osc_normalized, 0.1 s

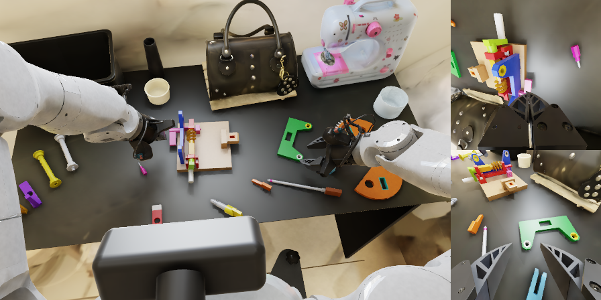R 450 -291 41, 39 58 -71, 84 -55 1, 50. L 517 105 79, 35 -32 -88, -1 94 -35, 0. Camera 0 -27 856, 51 -4 -86, -7 -100 0

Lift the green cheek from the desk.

[0.001, 0.005, 0.003, -0.002, -0.003, 0.004, -0.13, 0.000, 0.000, 0.000, 0.000, 0.000, 0.000, 1.00]
